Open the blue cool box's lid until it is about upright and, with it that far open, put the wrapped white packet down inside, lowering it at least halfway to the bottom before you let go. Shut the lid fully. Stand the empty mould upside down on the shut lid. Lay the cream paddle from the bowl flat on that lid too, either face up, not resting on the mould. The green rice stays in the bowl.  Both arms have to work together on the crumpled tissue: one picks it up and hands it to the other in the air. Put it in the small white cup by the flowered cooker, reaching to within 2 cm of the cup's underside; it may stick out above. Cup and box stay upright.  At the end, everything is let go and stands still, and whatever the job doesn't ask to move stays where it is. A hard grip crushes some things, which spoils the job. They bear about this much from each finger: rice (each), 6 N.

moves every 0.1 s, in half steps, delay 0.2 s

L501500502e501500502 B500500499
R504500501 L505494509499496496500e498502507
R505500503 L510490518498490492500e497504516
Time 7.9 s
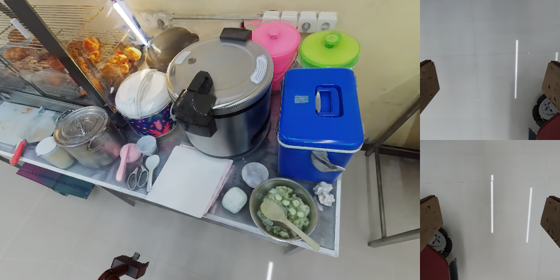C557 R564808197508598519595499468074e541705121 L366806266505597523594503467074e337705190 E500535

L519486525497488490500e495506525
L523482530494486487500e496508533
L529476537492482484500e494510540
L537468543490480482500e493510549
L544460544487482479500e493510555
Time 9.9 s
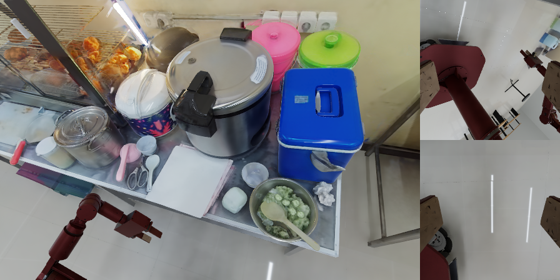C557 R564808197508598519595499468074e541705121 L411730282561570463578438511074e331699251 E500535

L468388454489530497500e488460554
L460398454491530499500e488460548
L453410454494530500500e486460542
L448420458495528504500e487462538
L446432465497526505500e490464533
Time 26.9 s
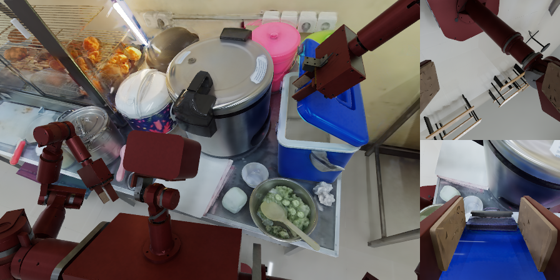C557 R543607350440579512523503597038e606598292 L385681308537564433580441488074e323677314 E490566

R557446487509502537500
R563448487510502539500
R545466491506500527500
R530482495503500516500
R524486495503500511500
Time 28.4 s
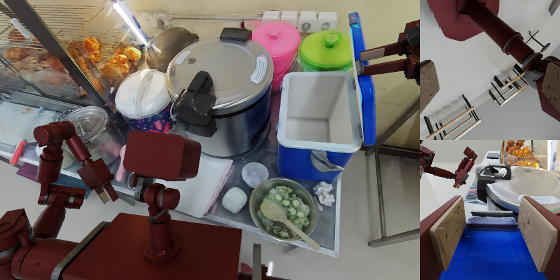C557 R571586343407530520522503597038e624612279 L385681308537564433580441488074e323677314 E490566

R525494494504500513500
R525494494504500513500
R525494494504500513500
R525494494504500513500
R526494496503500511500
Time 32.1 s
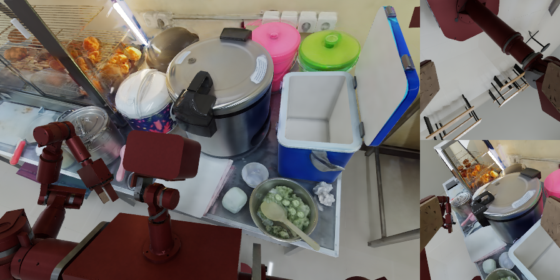C557 R569553327429534561570541559074e628595262 L385681308537564433580441488074e323677314 E490566

R428540530474496504500e478488532
R408554534467494501500e470484540
R387570536460496499500e462480549
R372584532454498499500e455480553
R363602524451500496500e448478555
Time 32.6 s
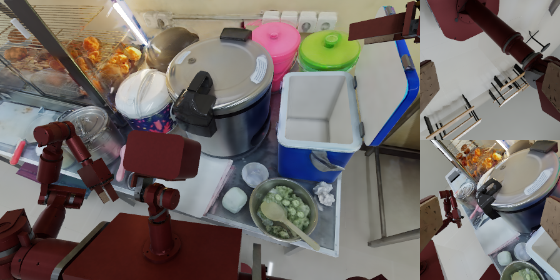C557 R552563334427545551568555549074e623593269 L385681308537564433580441488074e323677314 E490566

R362616514447502491500e441478555
R361632504444506487500e432476558
R364644491443510484500e427476555
R377654478444514479500e421476551
R392662467446518474500e418478547
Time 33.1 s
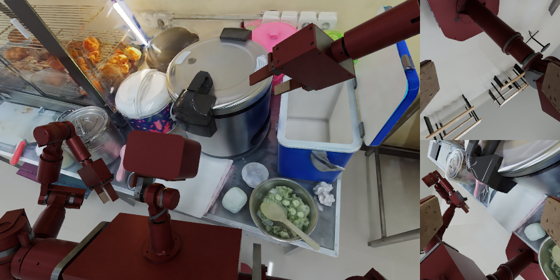C557 R516593338432569525573567514074e608587284 L385681308537564433580441488074e323677314 E490566

R410666458450522471500e414478542
R429666450455526468500e413480536
R451660448460530464500e411482531
R469648446466530462500e412484526
R487640450472530462500e415486521
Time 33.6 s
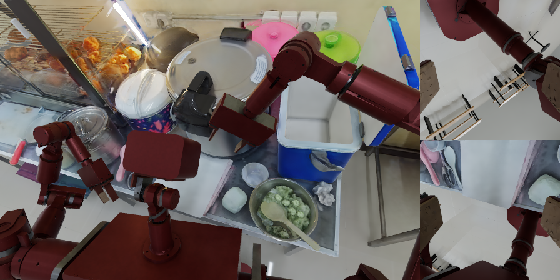C557 R491637328455589499585543468074e586581295 L385681308537564433580441488074e323677314 E490566

R503628453479530465500e420488513
R514608462486528467500e429490508
R520590469489524470500e435494507
R524576474492522473500e445496504
R523556481496518478500e456496500
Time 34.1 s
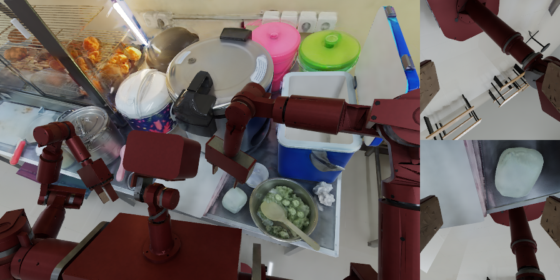C557 R491670316484598488578505438074e566578299 L385681308537564433580441488074e323677314 E490566

R519540486499514484500e468496499
R510522493500508492500e481498499
R503508497e494500500
hold
hold
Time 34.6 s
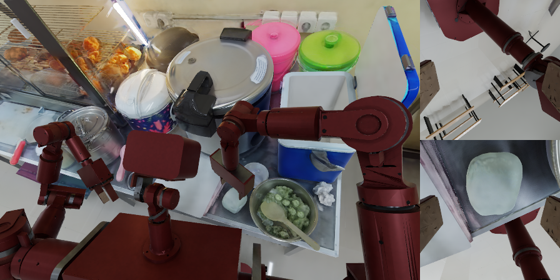C557 R495682312497599486569492428074e557577300 L385681308537564433580441488074e323677314 E490566

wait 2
R499512498
R501524496499500498500
R501528496
R501528496498502499500
R501518496e506524515
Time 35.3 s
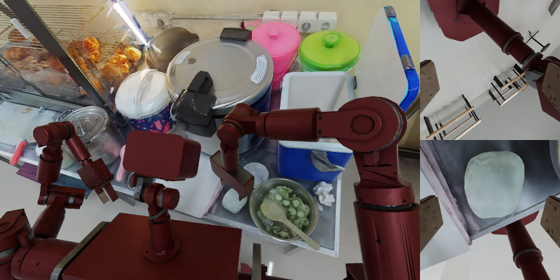C557 R495684312497599486569492428074e556578300 L385681308537564433580441488074e323677314 E490566

R501518496e509526516
R499524496
R498528494
R501518496
R501518498
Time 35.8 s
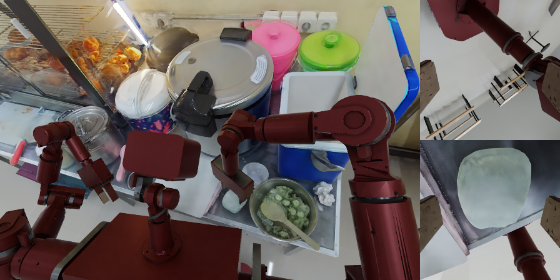C557 R495690311497599485568491428074e556584304 L385681308537564433580441488074e323677314 E490566

R499526496e503528516
R498528494e503532518
R498528494
R499528496
R499528496
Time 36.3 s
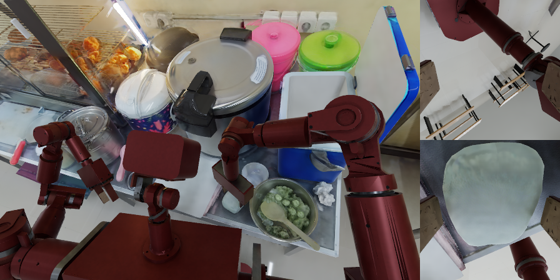C557 R495697310498599485568491428074e556588306 L385681308537564433580441488074e323677314 E490566

R499516496
R499504498e504512505
R500500500498500501495e506510505
R500500500498500501495
R502500499500500500495
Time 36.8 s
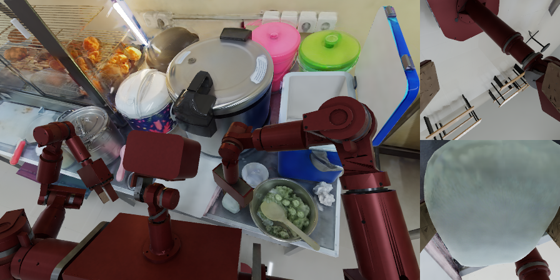C557 R495701309498599485569491428073e556592308 L385681308537564433580441488074e323677314 E490566

R500500500500500500495
R500500500500500500495
R500500500500500500495
R500500500500500500508
hold
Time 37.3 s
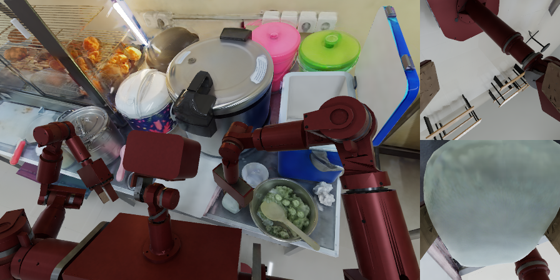C557 R495701309498599484569490428068e556591308 L385681308537564433580441488074e323677314 E490566

R490454501
R480408504500498500500
R489408512500486500500
R503422516500478500500
R515434521498472501500
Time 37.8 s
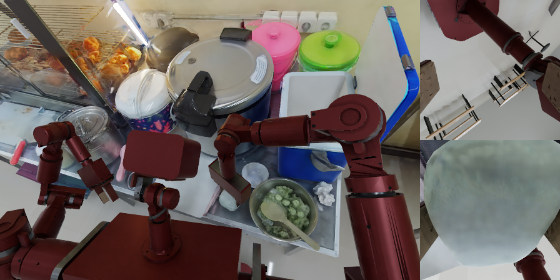C557 R493690309498599484571490430068e556587306 L385681308537564433580441488074e323677314 E490566

R519442523498464501500e516502499
R522444525500462500500e515502500
R522444525500464500500
R522444525498464499500
R522444525498464499500
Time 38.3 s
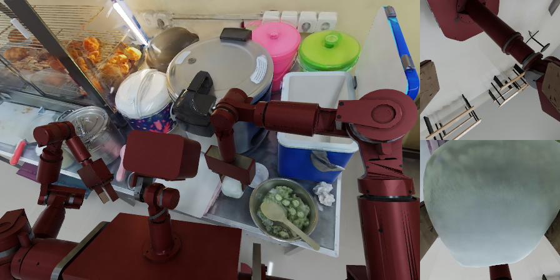C557 R497673315503598483589489456068e559584304 L385681308537564433580441488074e323677314 E490566

R522446525498462501500
R522446525498462501500
R522444525498464501500
R522444525500464500500
R522444525500464500500
